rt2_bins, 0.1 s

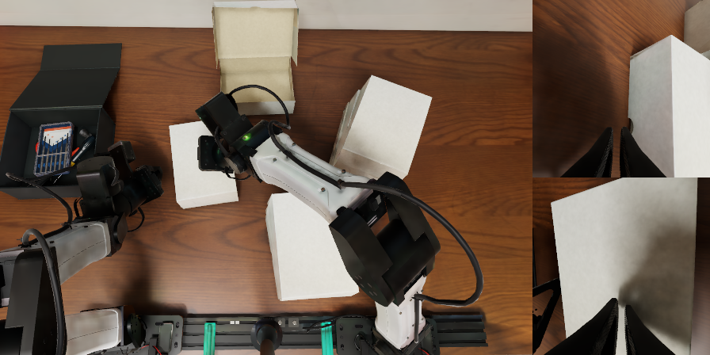R 354 113 75, 21 45 -87, 16 -89 -42, 3. L 332 234 39, 69 -27 -67, 19 -83 53, 4. Camera 66 13 790, 33 -3 -94, 1 -100 3

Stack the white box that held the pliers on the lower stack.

0 130 112 123 133 129 127 246 128 128 128 128 128 128 246
